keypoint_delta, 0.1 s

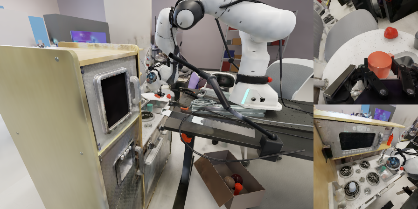R 17 396 1140, 15 57 81, 79 42 -44, 52. Camera 469, 0 40 92, 100 0 0

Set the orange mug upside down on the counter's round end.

R494506536525502490466463533
